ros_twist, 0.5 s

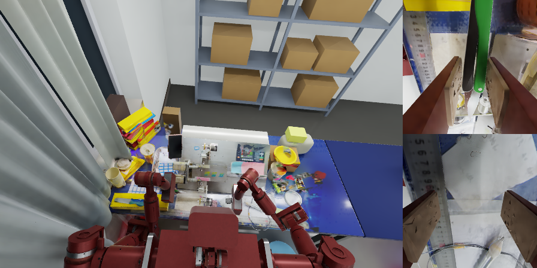R 338 -167 56, 0 1 -100, 100 -6 0, 49. L 374 176 139, 23 -16 -96, 97 1 23, 18. Camera -66 37 1179, 64 0 -77, 4 -100 3

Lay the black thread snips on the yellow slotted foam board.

right_twist: {linear: {x: 0.000, y: 0.000, z: 0.000}, angular: {x: 0.00, y: 0.00, z: 0.00}}
right_gripper: {position: 0.048}
left_twist: {linear: {x: -0.042, y: 0.154, z: -0.057}, angular: {x: 0.10, y: 0.17, z: 0.05}}
left_gripper: {position: 0.000}
